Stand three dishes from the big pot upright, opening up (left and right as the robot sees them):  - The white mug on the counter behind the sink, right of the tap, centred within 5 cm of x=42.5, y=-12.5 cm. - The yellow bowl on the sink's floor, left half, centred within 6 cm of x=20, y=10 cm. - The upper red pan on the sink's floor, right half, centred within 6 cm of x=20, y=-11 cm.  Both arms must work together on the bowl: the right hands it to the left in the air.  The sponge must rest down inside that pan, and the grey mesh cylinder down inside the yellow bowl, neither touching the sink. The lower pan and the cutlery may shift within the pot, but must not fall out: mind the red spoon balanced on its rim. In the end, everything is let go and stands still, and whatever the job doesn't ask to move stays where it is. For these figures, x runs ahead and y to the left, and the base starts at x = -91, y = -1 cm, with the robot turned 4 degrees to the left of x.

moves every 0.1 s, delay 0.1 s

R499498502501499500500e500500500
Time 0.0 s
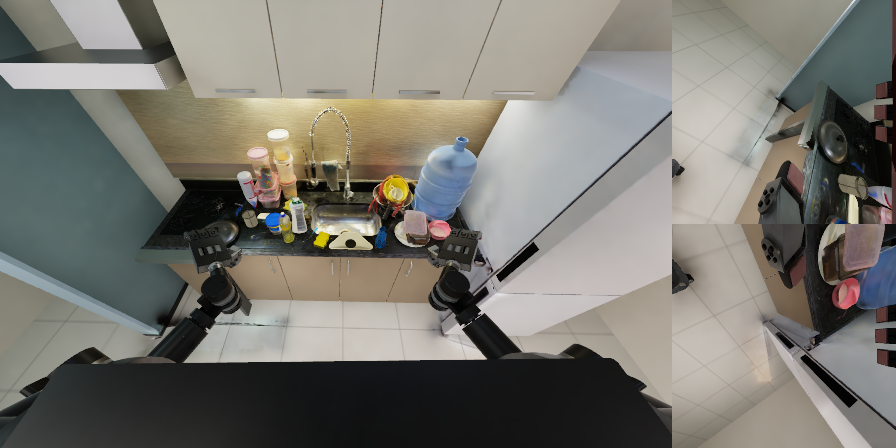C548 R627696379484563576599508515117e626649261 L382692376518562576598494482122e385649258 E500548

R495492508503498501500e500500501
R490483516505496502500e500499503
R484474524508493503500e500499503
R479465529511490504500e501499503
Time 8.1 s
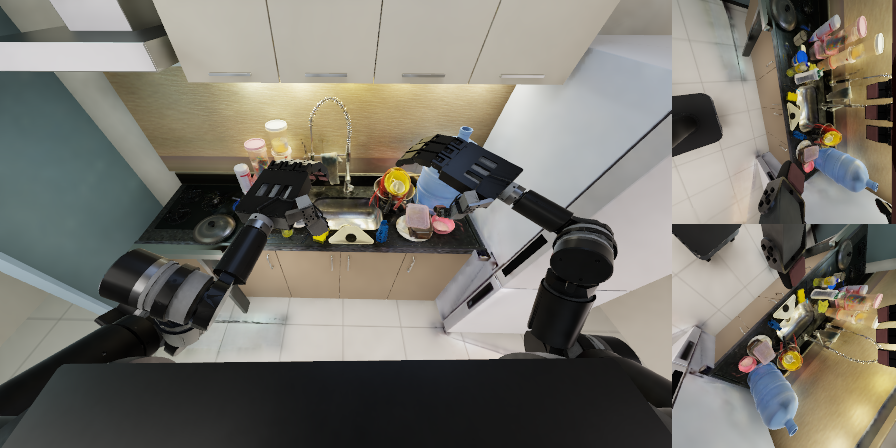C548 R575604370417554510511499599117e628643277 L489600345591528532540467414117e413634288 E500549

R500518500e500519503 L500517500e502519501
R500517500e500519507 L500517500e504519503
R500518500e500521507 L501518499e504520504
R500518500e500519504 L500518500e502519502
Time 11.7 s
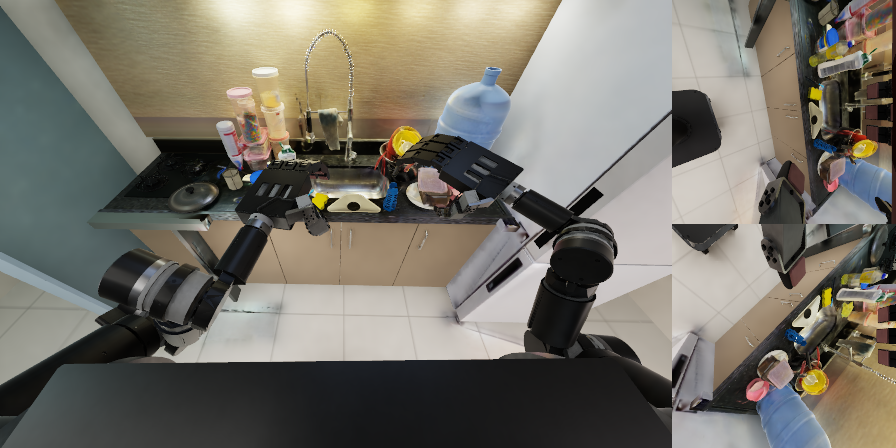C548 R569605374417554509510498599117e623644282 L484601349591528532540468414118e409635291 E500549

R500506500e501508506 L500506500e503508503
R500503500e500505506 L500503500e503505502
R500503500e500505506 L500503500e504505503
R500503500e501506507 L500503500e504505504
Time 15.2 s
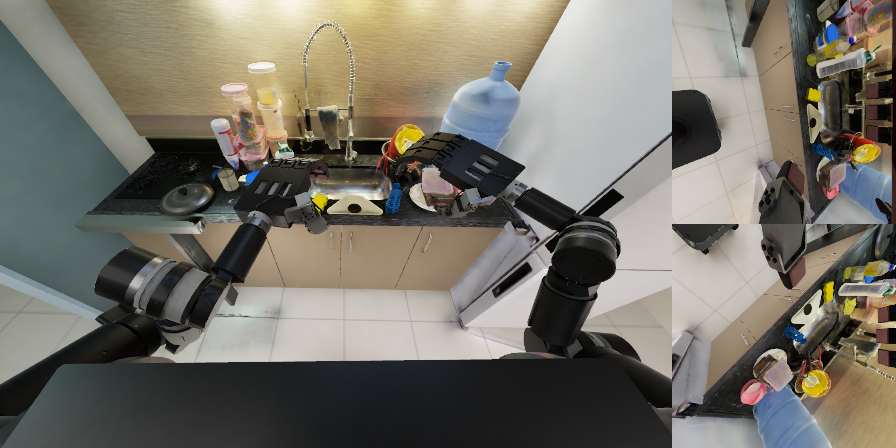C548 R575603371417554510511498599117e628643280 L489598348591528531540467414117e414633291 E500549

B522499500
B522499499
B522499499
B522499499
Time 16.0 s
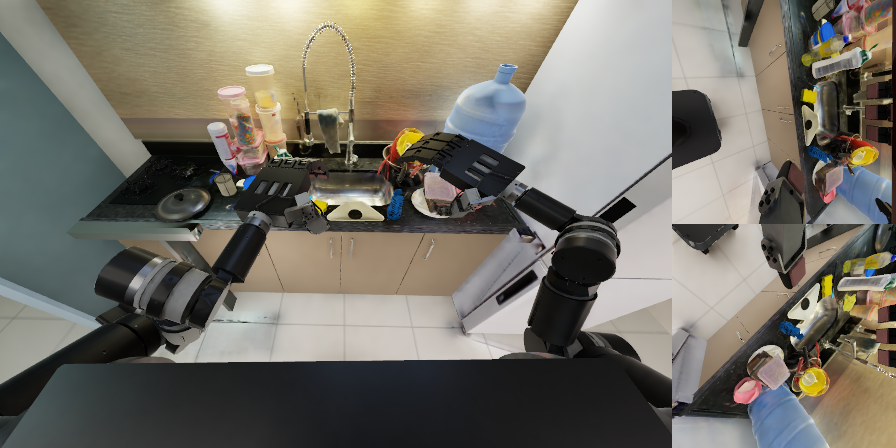C548 R570599371417554510511498599117e623640280 L484595347591528531540467414117e409630291 E500549

B522499499
B522499499
B522499500
B521499500
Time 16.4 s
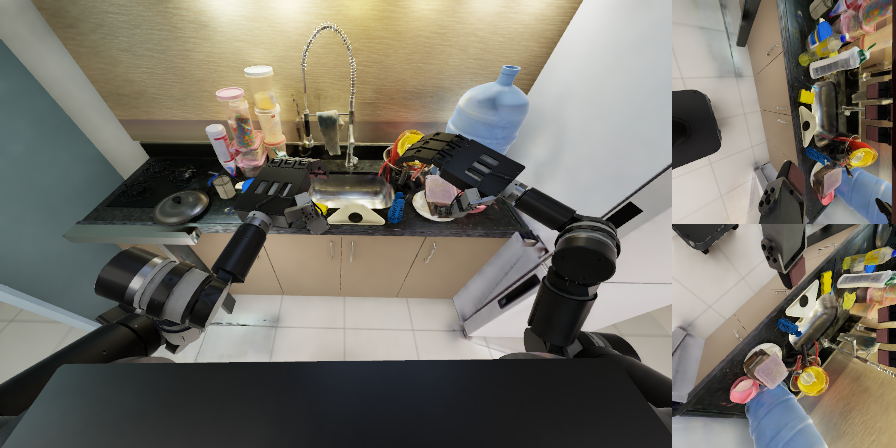C548 R573603371417554511512498599117e625643279 L487598348591528531539467414117e411633292 E500549

B521499500
B521499500
B522499499
B522499499
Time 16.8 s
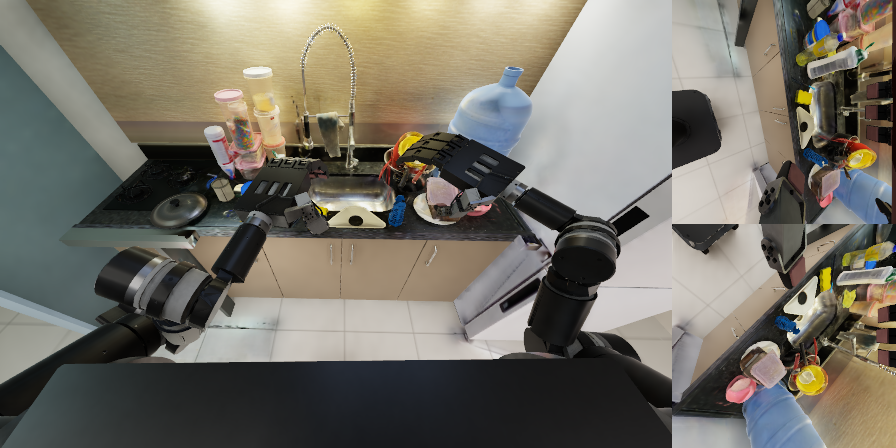C548 R572604377417554510511498599117e625645286 L486600353591528531540467414117e412635297 E500548

B522499500
B522499500
B522499499
B522499499
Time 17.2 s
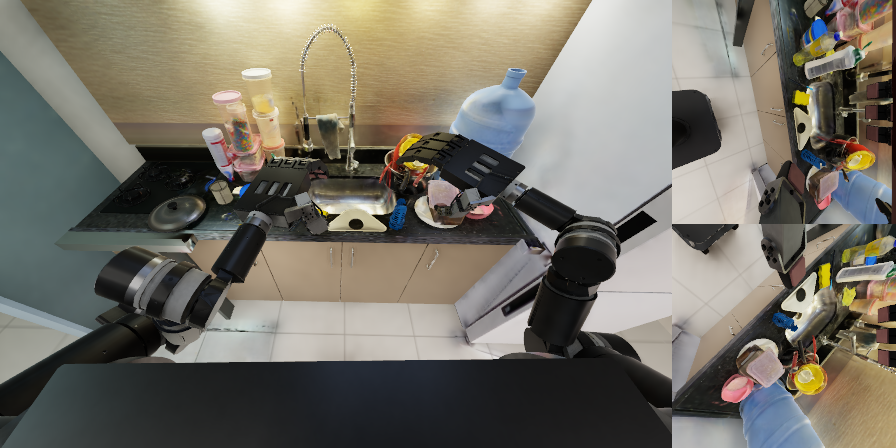C549 R573604369417554510511498599117e625644278 L487600345591528531540467414117e412635288 E500548

B522498500
B522498499
B522498499
B522499499
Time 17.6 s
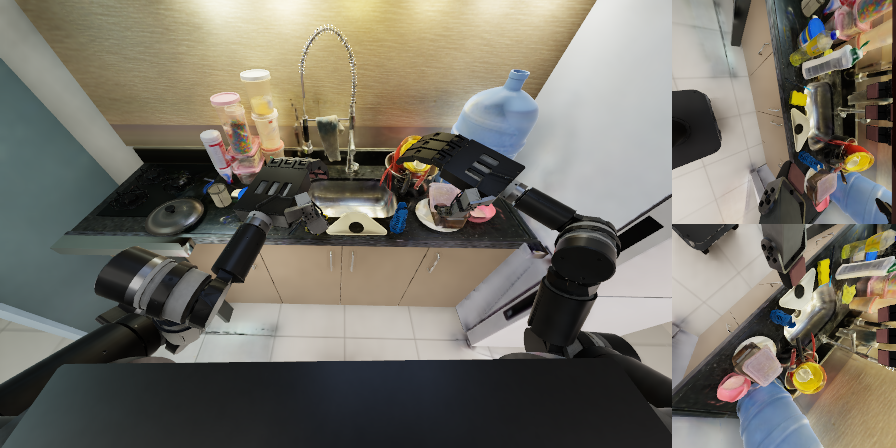C548 R572603372417554510511498599117e625643281 L486598348591528531540467414117e412633291 E500548

B522499499
B522499499
B522499500
B522499499
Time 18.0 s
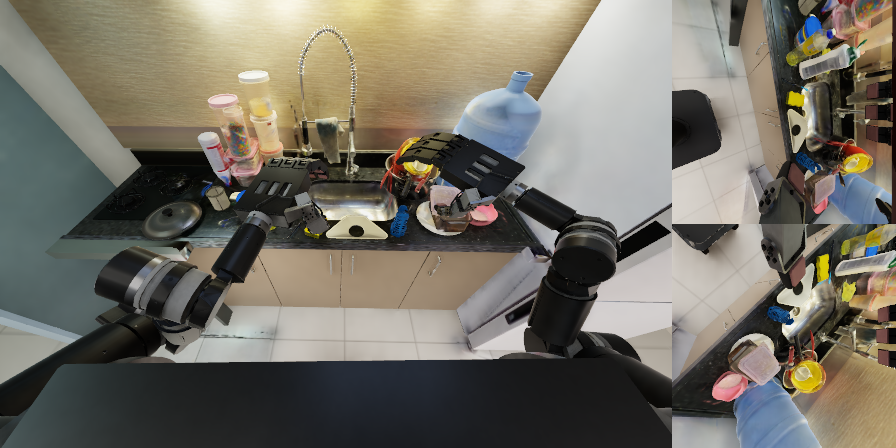C548 R573603371417554510511498599117e625643280 L487599347591528531539467414117e412634291 E500548

B522499499
B522498499
B522498500
B522498500
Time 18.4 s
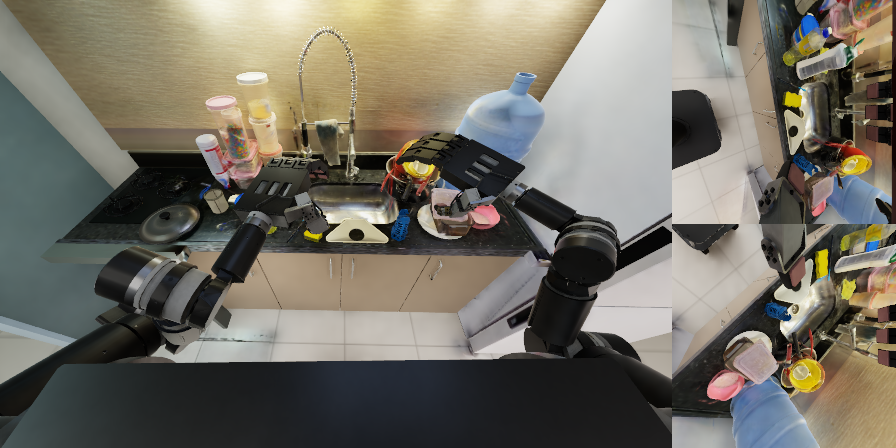C548 R573601370417554510511498599117e626642279 L487597346591528531539467414117e412632290 E500548

B522499499
B522499499
B522499499
B522499499
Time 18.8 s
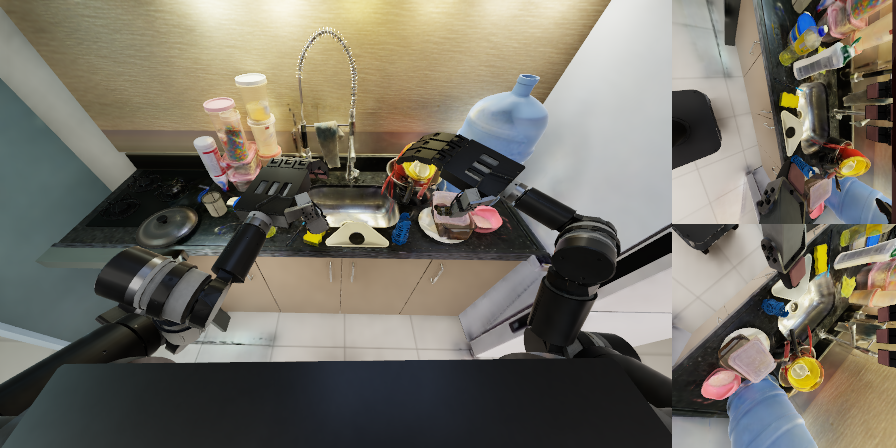C548 R572601368417554511512498599117e624641277 L486597345591528531539467414117e411632289 E500548

B522499500
B522499500
B522498499
B522498499
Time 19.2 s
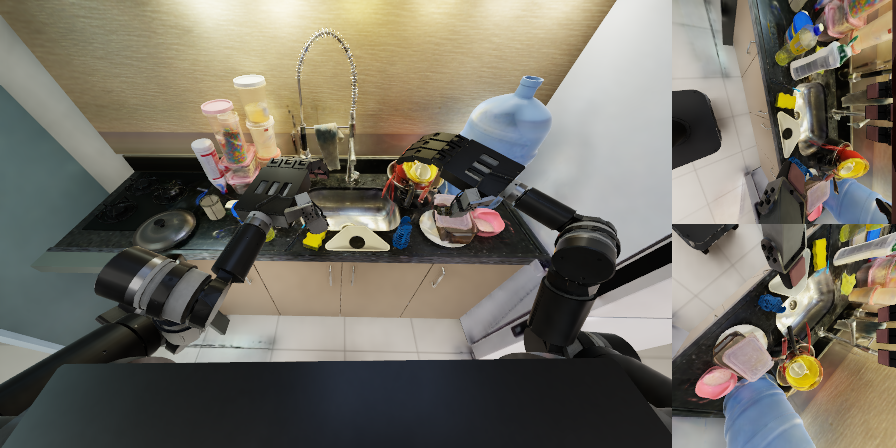C547 R574601373417554510511498599117e627641281 L488597348591528531540467414117e413631292 E500548

B522498499
B522499499
B522499499
B522499499
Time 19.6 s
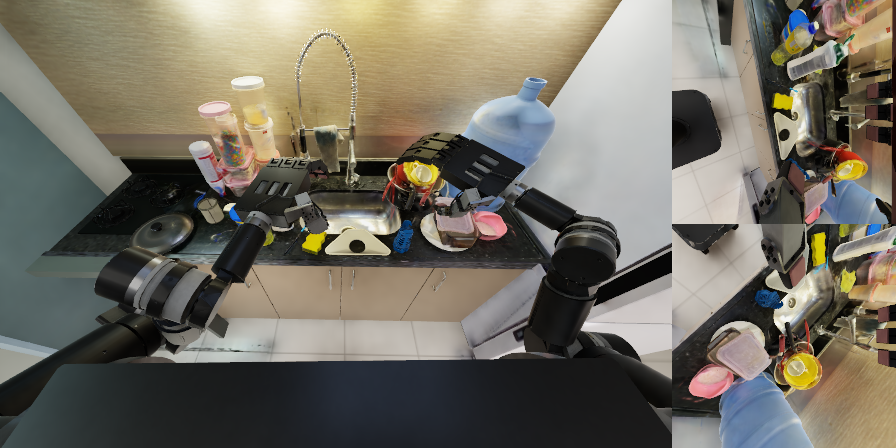C548 R572603372417554510511498599117e625644281 L487599348591528531540467414117e412634291 E500548

B522499499
B522499499
B522499500
B522498500
